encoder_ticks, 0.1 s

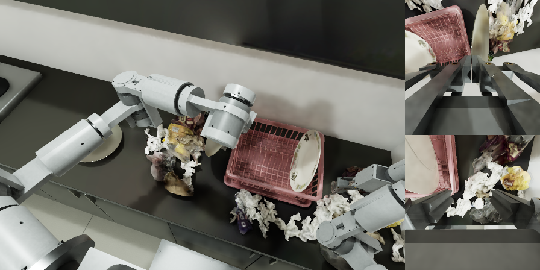R joints 147 -101 -51 -111 -46 139 -42, 446 -372 212, 15 0 -99, 1 -100 0, 67. L joints -5 95 -24 -81 -63 114 94, 483 48 341, 45 6 -89, 14 98 13, 2. Camera 15 -10 981, 53 18 -83, 33 -94 0
3720,901,1462,779,1523,3630,1576,67,1986,3124,1781,1122,1332,3340,3117,2

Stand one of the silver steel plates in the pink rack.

3724,903,1461,779,1521,3631,1576,68,1978,3158,1767,1167,1372,3248,3111,0
